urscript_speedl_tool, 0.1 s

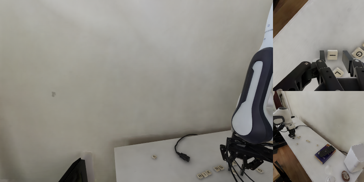R 411 474 431, 0 100 -1, -85 1 52, 37. Camera 494, 0 29 96, 100 0 0

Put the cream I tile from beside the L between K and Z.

speedl(in_tool([0.002, 0.001, 0.008, 0.00, 0.00, 0.00]), a=5)
rq_move(148)
